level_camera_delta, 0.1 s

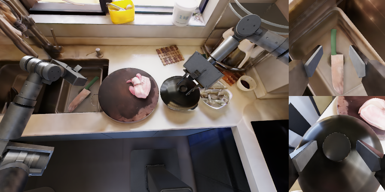R 217 520 272, -51 77 -38, -54 6 84, 62. L -329 625 386, 12 90 41, 82 14 -55, 42. Camera 654, 5 92 40, 100 -5 0

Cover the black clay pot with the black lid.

R504495503500500500499 L500500500500500500501
